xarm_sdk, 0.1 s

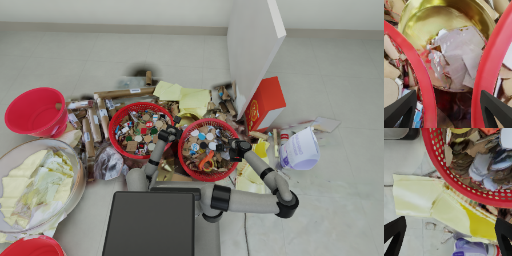R 295 -303 408, 1 0 -100, 100 1 1, 89. L 511 35 284, 56 -25 -79, -42 -91 -1, 62. Camera -131 -49 1504, 48 -1 -88, 0 -100 2
right.set_servo_cartesian([295.4, -303.5, 407.7, 179.5, -0.2, 90.4])
right.set_gripper_position(843)
left.set_servo_cartesian([511.0, 34.9, 284.1, -179.1, -37.4, -25.5])
left.set_gripper_position(584)

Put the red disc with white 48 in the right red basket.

right.set_servo_cartesian([295.5, -303.5, 407.8, 179.5, -0.1, 90.4])
left.set_servo_cartesian([523.3, 67.7, 278.6, -179.1, -38.1, -22.1])
left.set_gripper_position(582)
